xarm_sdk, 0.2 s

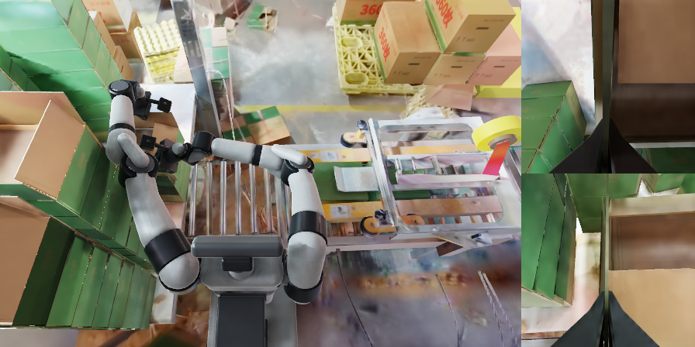R 360 321 354, 3 79 -61, 100 -3 0, 2. L 548 391 360, 4 13 -99, -100 4 -4, 2. Camera -151 -49 1250, 47 1 -88, 1 -100 0
right.set_servo_cartesian([360.2, 320.8, 354.0, 179.7, -52.6, 88.4])
right.set_gripper_position(20)
left.set_servo_cartesian([547.7, 390.6, 360.2, -177.9, 7.8, -91.9])
left.set_gripper_position(20)

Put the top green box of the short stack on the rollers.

right.set_servo_cartesian([358.9, 322.9, 360.3, 179.3, -53.3, 89.2])
right.set_gripper_position(0)
left.set_servo_cartesian([547.0, 394.5, 365.3, -177.5, 8.2, -91.6])
left.set_gripper_position(0)
